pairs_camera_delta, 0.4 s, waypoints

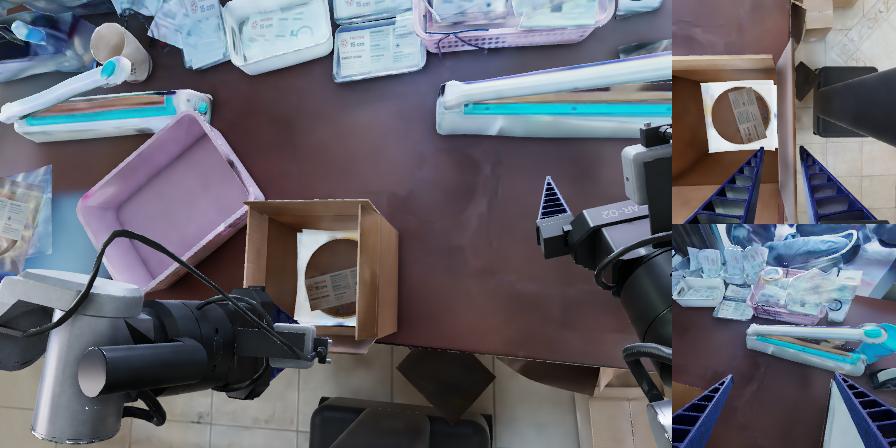R 271 -54 519, 0 -67 74, 95 -23 -22, 103. L -54 148 654, 56 15 81, -4 99 -16, 37. Camera 900, -25 -15 -96

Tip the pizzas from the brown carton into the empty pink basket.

L: position x=+10 y=+3 z=+39 rotation rx=-0.3 ry=-0.3 rz=+0.2 grip=-1
